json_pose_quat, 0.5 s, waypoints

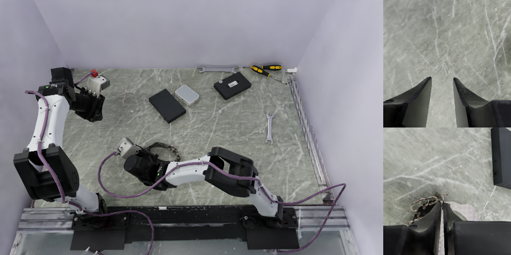R 252 166 61, 83 39 -41, 56 -66 50, 3. L 345 332 177, 46 -31 -83, -55 -83 1, 29. Camera -175 7 957, 51 -3 -86, -1 -100 3
{"right": {"position": [0.252, 0.166, 0.061], "rotation": [0.040, 0.733, 0.410, 0.542], "gripper": 0.003}, "left": {"position": [0.345, 0.332, 0.177], "rotation": [0.088, 0.917, -0.274, 0.276], "gripper": 0.029}}

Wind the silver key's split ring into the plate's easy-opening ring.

{"right": {"position": [0.256, 0.146, 0.072], "rotation": [0.034, 0.741, 0.408, 0.532], "gripper": 0.000}, "left": {"gripper": 0.030}}
